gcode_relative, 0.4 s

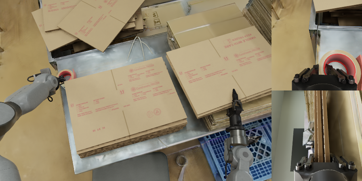R 489 -531 208, 99 -16 -4, -4 -1 -100, 36. L 701 388 31, 54 15 -83, 26 -97 0, 20. Camera 159 -41 1096, 38 -2 -92, -6 -100 0

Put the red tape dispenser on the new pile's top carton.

T1 G91 G1 X-0.6 Y1.8 Z-3.9 A-0.3 B0.4 C-0.9 S0.0
T2 G91 G1 X0.0 Y0.0 Z0.0 A0.0 B0.0 C0.0 S0.0
